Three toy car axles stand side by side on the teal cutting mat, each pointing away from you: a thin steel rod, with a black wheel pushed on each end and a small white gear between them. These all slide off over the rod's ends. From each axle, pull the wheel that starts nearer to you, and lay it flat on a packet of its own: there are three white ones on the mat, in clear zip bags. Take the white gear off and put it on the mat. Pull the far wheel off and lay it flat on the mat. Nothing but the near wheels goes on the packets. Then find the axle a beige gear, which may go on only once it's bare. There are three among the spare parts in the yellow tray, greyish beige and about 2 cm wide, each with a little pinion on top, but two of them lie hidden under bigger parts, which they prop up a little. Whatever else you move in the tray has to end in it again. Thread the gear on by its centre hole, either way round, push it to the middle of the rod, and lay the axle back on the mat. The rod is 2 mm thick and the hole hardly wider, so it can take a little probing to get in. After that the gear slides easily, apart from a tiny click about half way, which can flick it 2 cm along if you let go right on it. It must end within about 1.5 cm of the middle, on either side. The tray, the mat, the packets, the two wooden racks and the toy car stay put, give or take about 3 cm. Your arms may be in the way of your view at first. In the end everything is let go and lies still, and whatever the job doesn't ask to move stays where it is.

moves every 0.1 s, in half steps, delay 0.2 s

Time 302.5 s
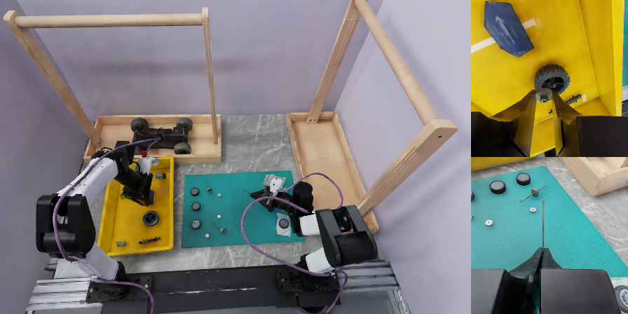C556 R515722361412523542541488591001 L425726356529595508593475472019

L591450517498516466500
L595450517498518464500
L597450517498518462500
L593450517500518464500
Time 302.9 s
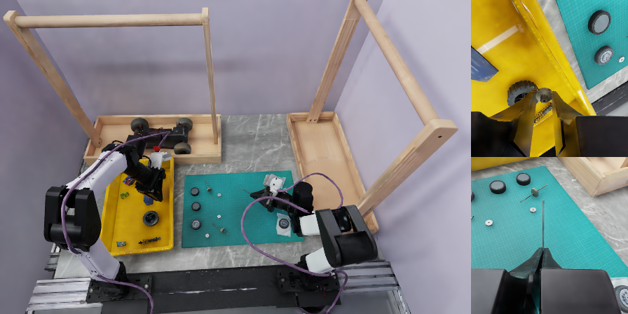C556 R515722361412523542541488591001 L439723360545589503584459464019

L597450517500518464500
L599448519500520462500
L595448521502518464500
L597448521502520462500
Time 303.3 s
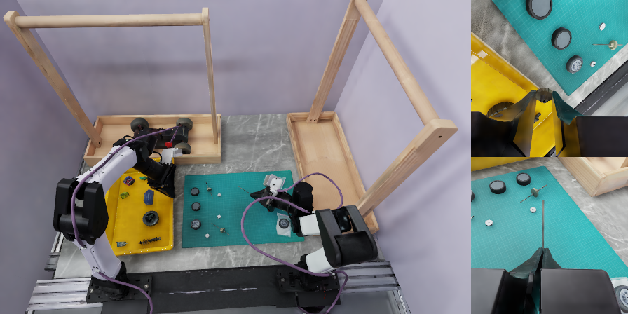C556 R515722361412523542541488591001 L451720363558582498574447458019

L599448519502520460500
L595446523504520462500
L599446523504520460500
L603446523506522458500
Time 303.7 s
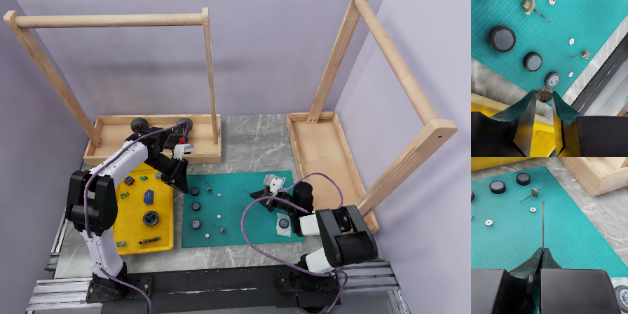C556 R515722361412523542541488591001 L464719366569572491561436454019

L595446523506520460500
L599444523506522458500
L601442523506522456500
L593442521506520458500
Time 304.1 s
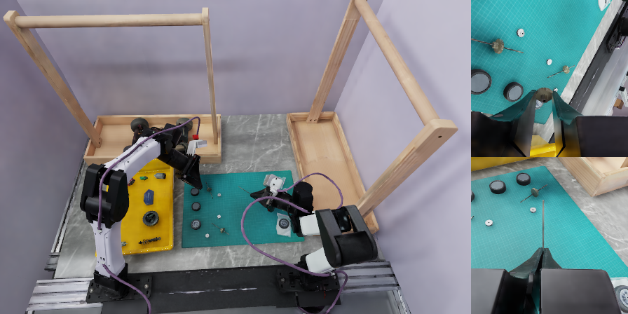C556 R515722361412523542541488591001 L476717369578561484547427450019

L597448513506520460500
L594452509506518462500
L588452506506516466500
L578458500503512472500
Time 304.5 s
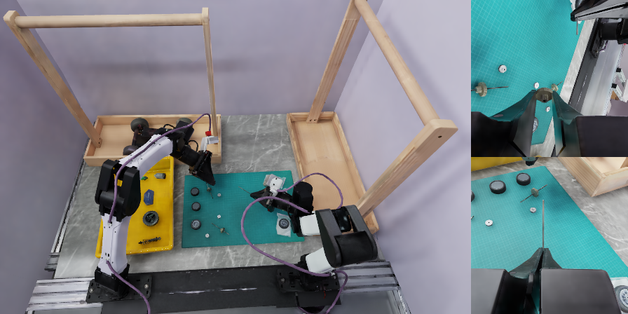C556 R515722361412523542541488591001 L488716373584549478531422446019

L564460497503508478500
L556462495503506482500
L544462496503504484500
L538470494501504488500
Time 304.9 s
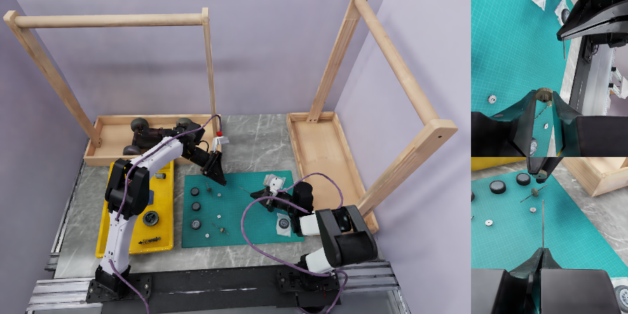C556 R515722361412523542541488591001 L496716372587543475524420444019

L532474492501502490500
L531480488498502492500
L531482484498504494500
L529482483498504494500
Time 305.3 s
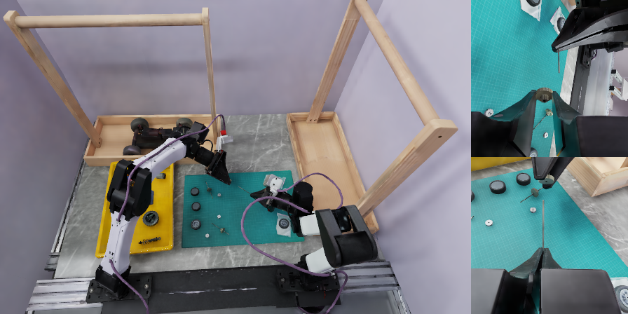C556 R515722361412523542541488591001 L501716373588541476521421443019

L527480485500504494500
L521480487498502494500
L515480489
L512478491
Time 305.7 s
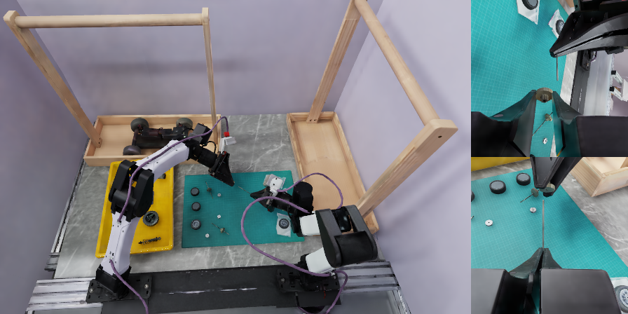C556 R515722361412523542541488591001 L503716372588540475520421443019

L510476491
L510476491
L511476489
L509476488
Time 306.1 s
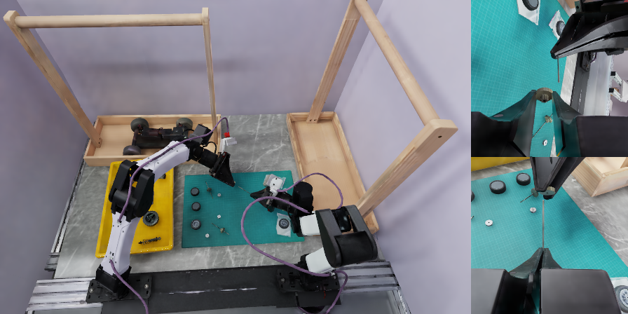C556 R515722361412523542541488591001 L504717372588540475520420443019

L506478490
L504478496
L500480500
L500482502
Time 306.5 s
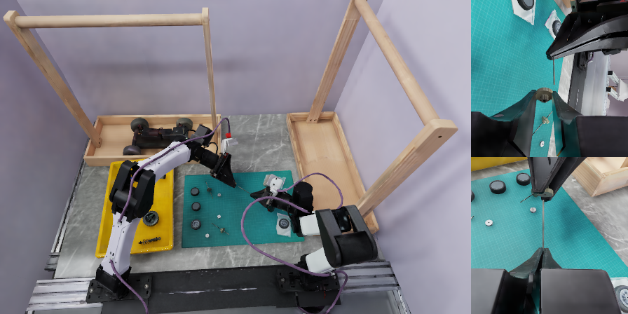C556 R515722361412523542541488591001 L505716370588539473519419445019

L500484502
L500484502
L500486502
L500490502
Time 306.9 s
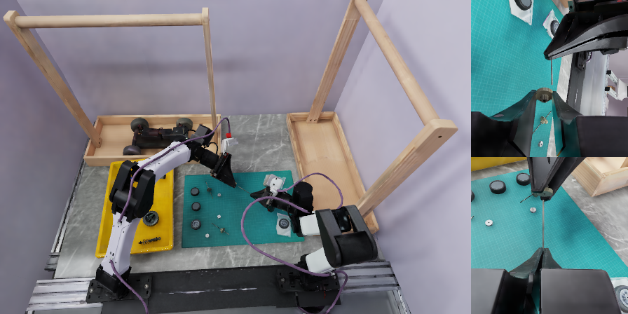C556 R515722361412523542541488591001 L505715370589538473518419444019

L500496502
hold
hold
hold
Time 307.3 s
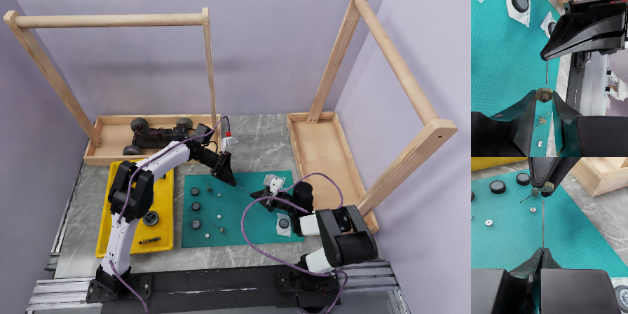C556 R515722361412523542541488591001 L505714370589538474518419443019

R496500504
R494500508
R489498511
R485494513
R485494513
R489494515
R495496516
R495498514
R495498514
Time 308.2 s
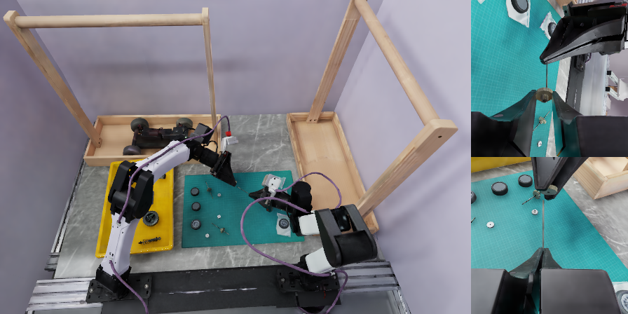C556 R514722361412523542540488591001 L505713370589538474518420443019

R495496514
R495496512
R498498508
hold
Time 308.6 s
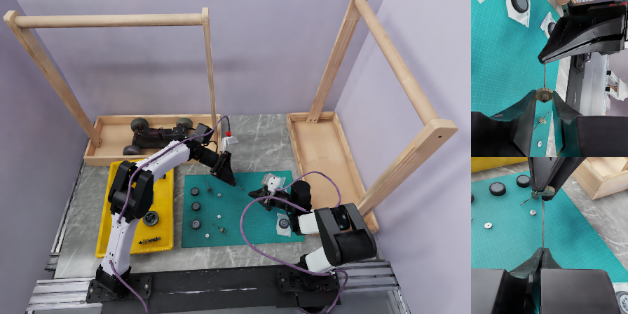C556 R514721363412523542540487591001 L505713370589538474518419443019

hold
hold
hold
hold
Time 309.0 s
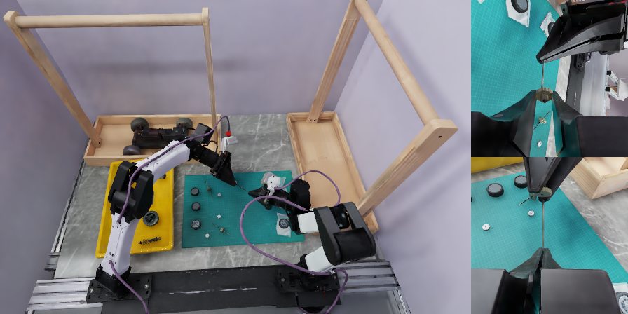C556 R514722363413523543541488590001 L505713370589538474518419443019

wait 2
R500496500
R498496500
R498494500
R498492500
R498490500
R498490498
R498492498
R498494498
hold
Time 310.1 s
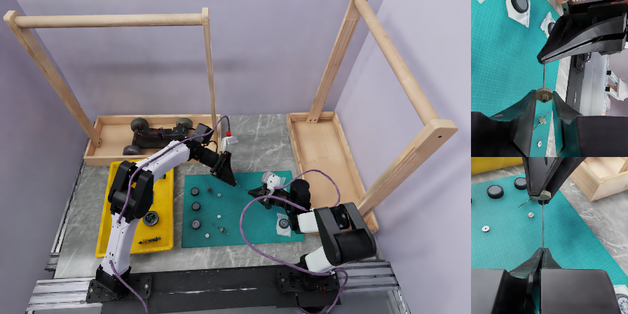C556 R513720363412522542541488591001 L505713370589538474518419443019

hold
hold
hold
hold
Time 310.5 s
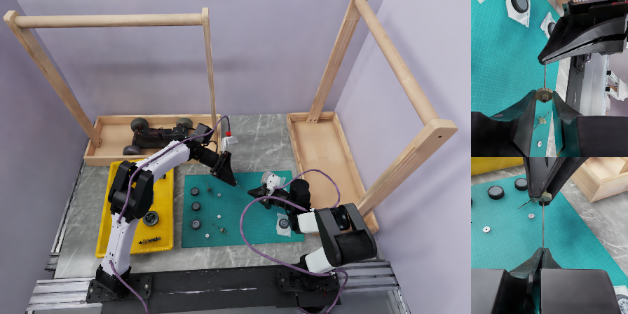C556 R513720363412523542541488591001 L505713370589538474518419443019

hold
hold
hold
hold
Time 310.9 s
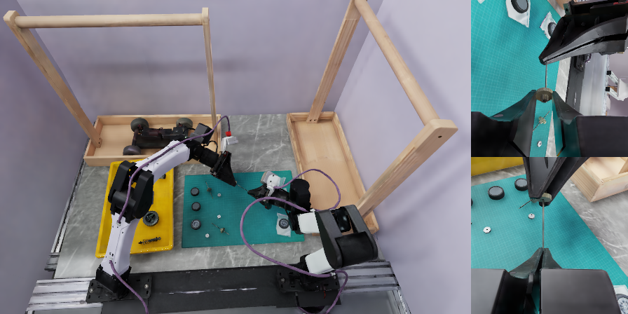C556 R513720363412523543541488591001 L505713370589538474518419443019

hold
hold
hold
R496500502
R494498502
R496500502
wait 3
